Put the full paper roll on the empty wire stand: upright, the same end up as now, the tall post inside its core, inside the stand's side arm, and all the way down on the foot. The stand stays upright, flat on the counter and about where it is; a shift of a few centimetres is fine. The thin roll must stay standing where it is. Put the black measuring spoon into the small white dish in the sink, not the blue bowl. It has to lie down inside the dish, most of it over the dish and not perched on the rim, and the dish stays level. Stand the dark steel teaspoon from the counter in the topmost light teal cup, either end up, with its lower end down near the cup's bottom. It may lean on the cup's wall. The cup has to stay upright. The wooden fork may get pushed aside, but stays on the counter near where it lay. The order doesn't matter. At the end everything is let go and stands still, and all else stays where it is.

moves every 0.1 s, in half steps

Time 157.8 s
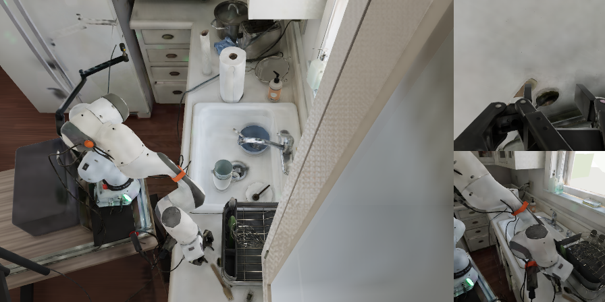C559 R478840335532594488541498591048e392712409

R527520464492448479500
R527520464489448479500
R526520467490454480500
R524520468491460482500
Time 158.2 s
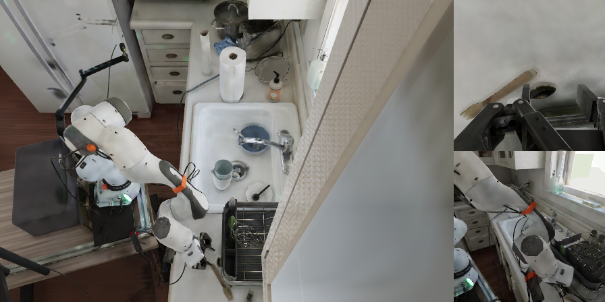C559 R480841333543590494518498598050e394713406

R528524468494472488500
R533528468495482491500
R539532471496490496500
R540536473496496497500
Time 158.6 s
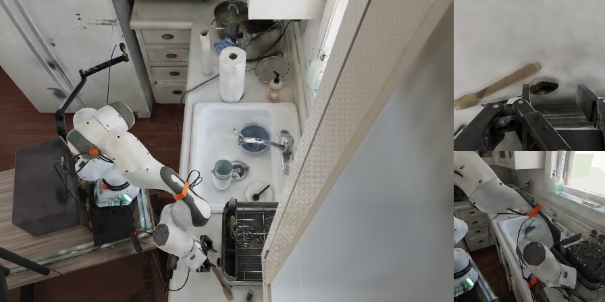C559 R484843332547588498508499600050e397715403

R535534476
R529532474
R524530472
R523528470
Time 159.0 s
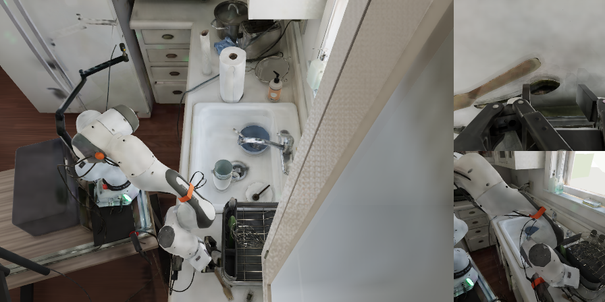C559 R488845333547589499507498600050e400716401

R519524470
R519524470494502496500
R520526472494502496500
R520526472494502496500
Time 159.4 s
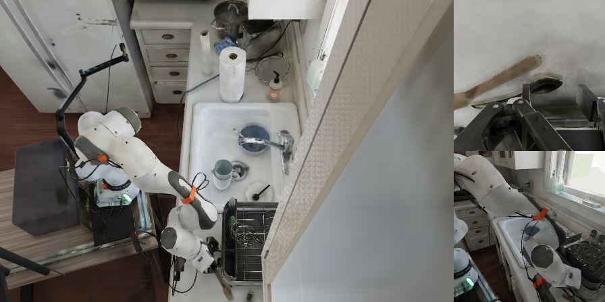C559 R490847332547588499506497600050e402717400

R515524472495502498500
R510520470495502498500
R505518470495502498500
R504516473495502498500
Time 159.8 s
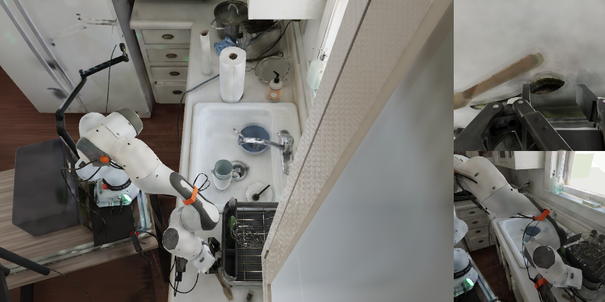C559 R491847332547588499506497600050e403718400

R503516474495502498460
R503516474495502498460
R502516477495502498460
R501512484497502499462
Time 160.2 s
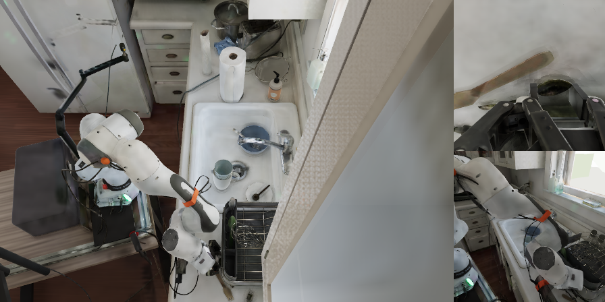C559 R491848330548588497507499600035e403719399

R498514492498502501464
R496514497501500502465
R495514503501500502465
R495514503
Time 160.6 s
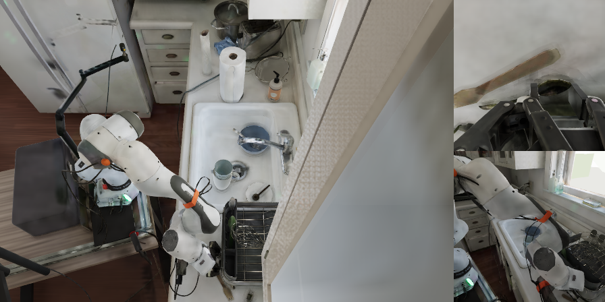C559 R492848328549587496507500600034e404719398

R493514504
R493514504
R493514504
R493514504
R493514504
R493514504
R493514504
R493514504
R493514504
R493514504
R493514504
R493514504
R493514504
R493514504
R493514504
R493514504
R479510508
R467506515
R450504521
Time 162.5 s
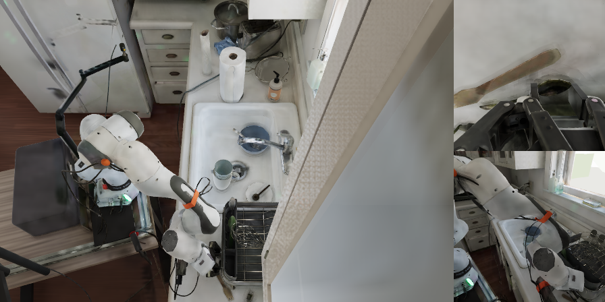C559 R492848328549587496507500600034e403719398

R433502527
R413504537
R402504545503500505467
R402498550502500504475
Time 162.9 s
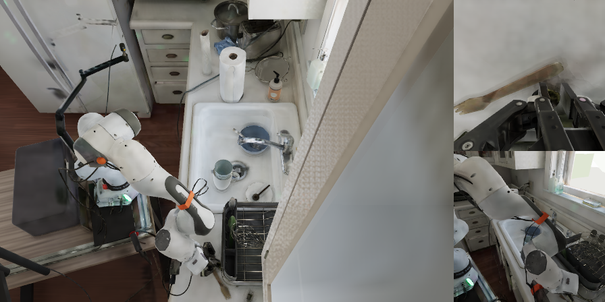C559 R485848329549587496508501600012e401717399

R403500556502498504484
R410508557502498504493
R500500500500500500500
R500500500
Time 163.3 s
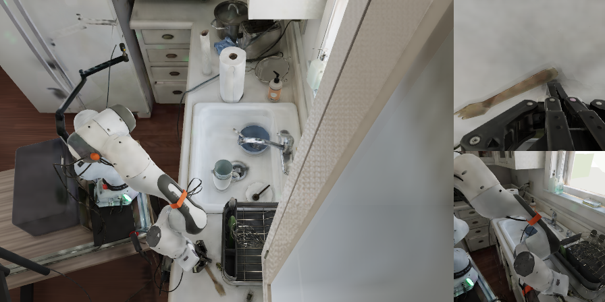C559 R478849331549587496508501600000e397715401

R507500496
hold
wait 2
R502480499
R505460497501502502500
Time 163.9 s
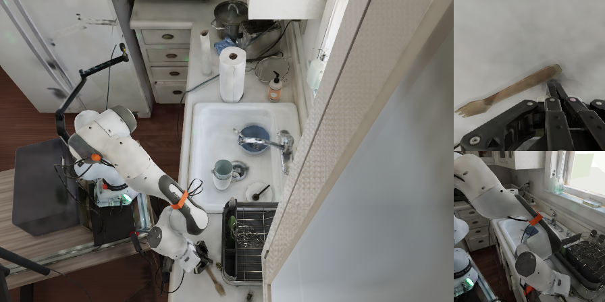C559 R479849331549587496508501600000e398716401

R518448486502504504537
R531436477504506503537
R532440479504504500540
R528448488504504498539
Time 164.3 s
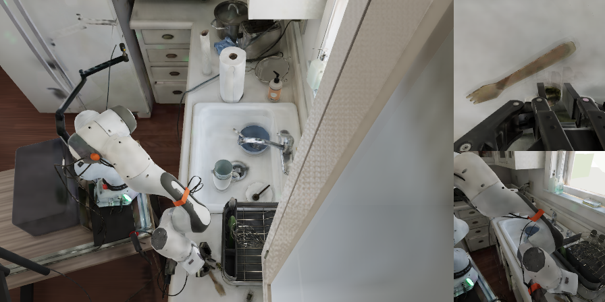C559 R482844327547588494509502600025e398716401

R521460496504502500530
R513468503504502500522
R510474506506502499513
R506478508
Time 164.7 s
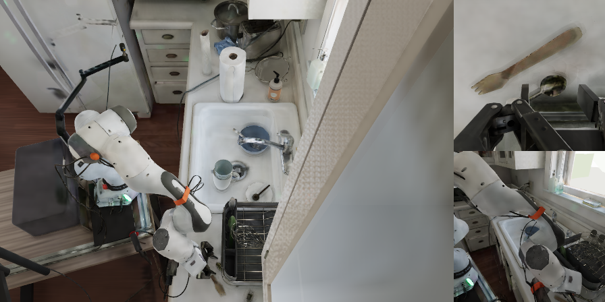C559 R484842325547588494510502600052e398716401

R505480509
R505480509
R505480509
R504480507
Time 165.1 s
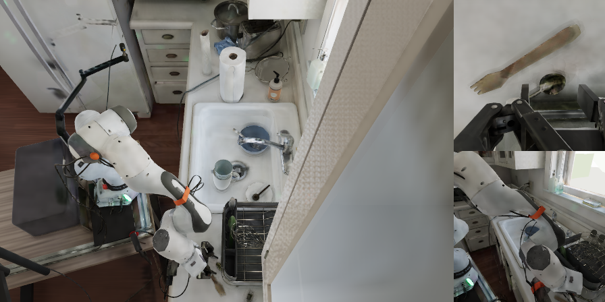C559 R484841325547588495510500599052e398716401

R502482508
R499486507
R496490506
R494496505
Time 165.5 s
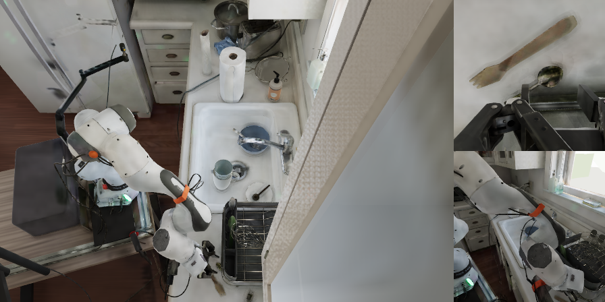C559 R485839326548588496510499599052e397715402

R493500504
R493504504
R494504505
R496504504
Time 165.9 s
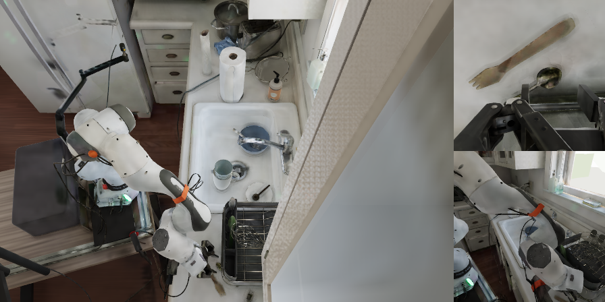C559 R485839326548588496510499599052e397715402

hold
hold
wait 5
R511516495
R521534492498502501500
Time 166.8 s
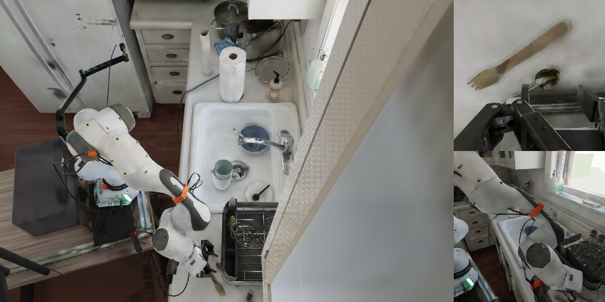C559 R484840327548588496510499599052e397715402

R526544489498502501494
R532554484498504501494
R535552480
R539546476
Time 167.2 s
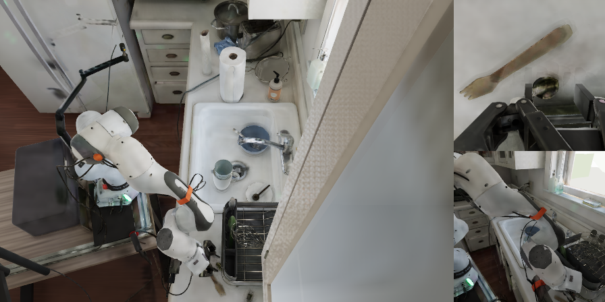C559 R486845328546589496511499599045e400717400

R533534472498506496500
R524524468498508496500
R515516468498514496495
R508512467496520497495
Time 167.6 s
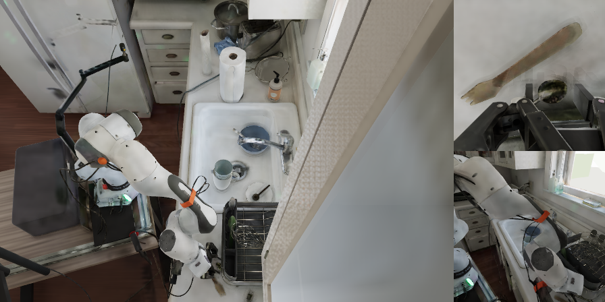C559 R487847326546588494515499599042e402718399

R504510469498526496493
R500510473499530498500
R497512477499534498493
R491512478500538500500
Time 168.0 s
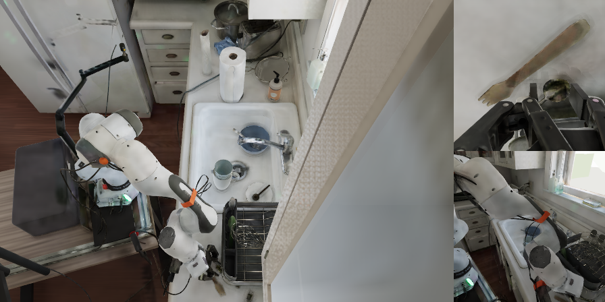C559 R487846323546588487527500596034e403718399

R494514483502530499500
R491514482502532499500
R489514479502536499500
R488514477500536500500
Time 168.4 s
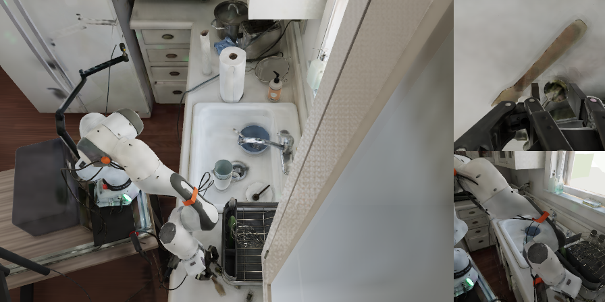C559 R485846321544588481541499591033e403718400

R492514484500528500500
R496514488501518502500
R497514490501510502500
R496514488499506503500
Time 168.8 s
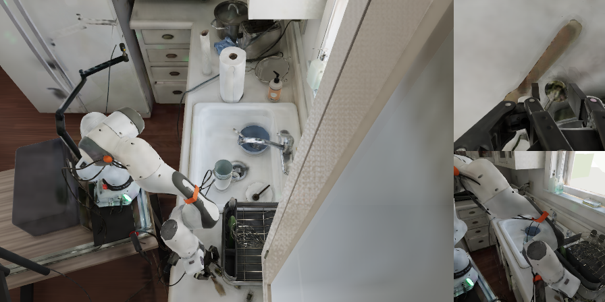C559 R485846321543588478548499588033e404719400

R496514488
R496514488
R500514491
R501512493
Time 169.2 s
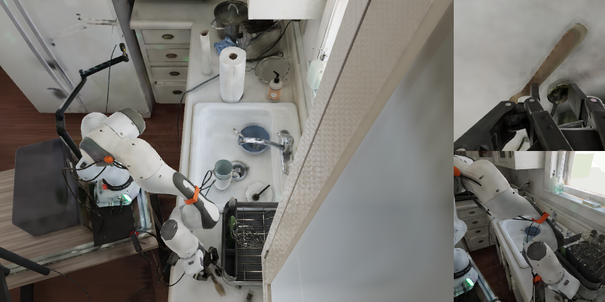C559 R484847320542588477549500587033e405719400

R504508494
R504508494
R504508494
R503508496
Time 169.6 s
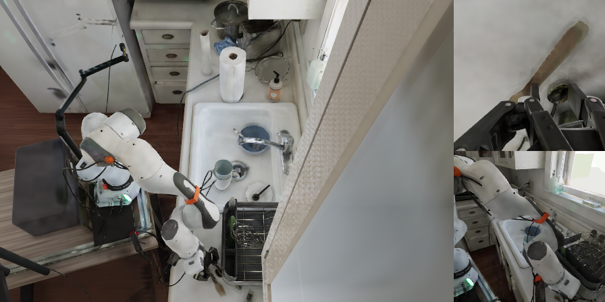C559 R485847319541588476550500587033e405719400

R501508497
R500508500
R500508500
R498508501
R498508501
R498508501
R498506501
R498506501
R496506502
R499498503
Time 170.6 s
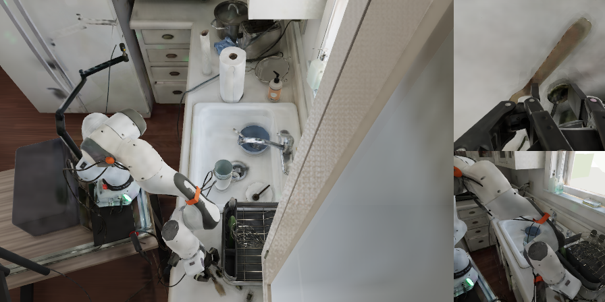C559 R485847319541588476550500587033e406719400

R501488502502498499500
R504486503502488499500
R507486505501478497500
R514486506500464496506
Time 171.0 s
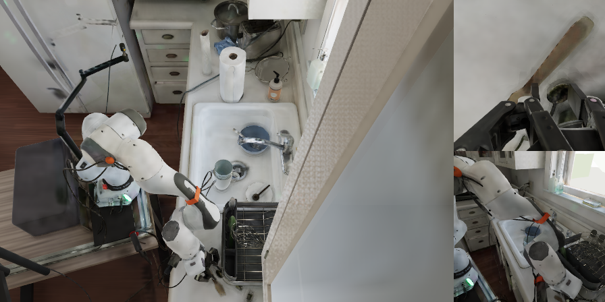C559 R485847319542588477546501589034e406719400

R519488506501454493506
R518486504503462492500
R519482502502466490500
R522476504500468491500
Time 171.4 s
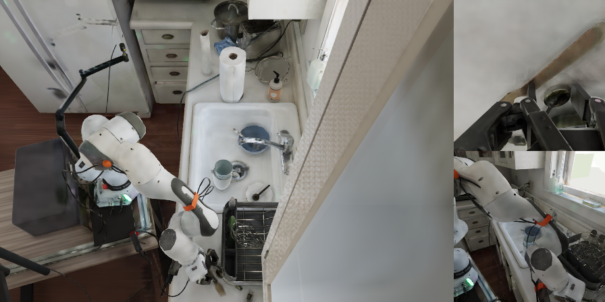C559 R486849319544588485530501595039e405720397

R522474507500476491500
R520474508500484491500
R515474508500490491500
R513474507502492490500
